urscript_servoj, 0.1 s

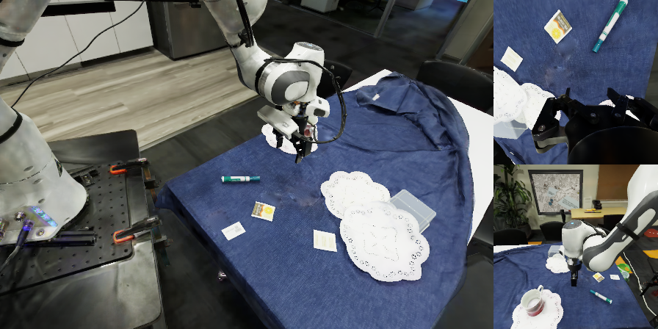R joints 2 47 2 -100 -12 146 -1, 652 34 94, 0 -9 -100, -23 97 -9, 88. Camera 249 -473 677, 31 62 -72, 93 -37 9
servoj([0.0327, 0.8127, 0.0379, -1.7505, -0.2086, 2.5510, -0.0217])
rq_move(0)

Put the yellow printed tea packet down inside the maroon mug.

servoj([0.0024, 0.7345, 0.0054, -1.8955, -0.1618, 2.6273, 0.0745])
